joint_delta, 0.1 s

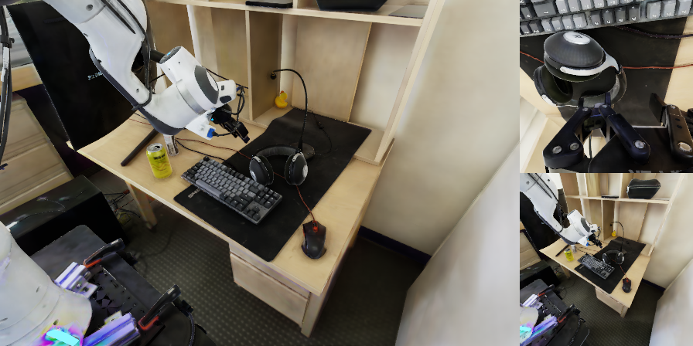R joints 12 22 -11 -123 -52 169 61, 663 26 148, 47 -20 -86, 22 97 -11, 56. Camera 91 -471 621, 62 45 -65, 58 -81 -2

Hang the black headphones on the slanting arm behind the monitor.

R521524478527469508537499
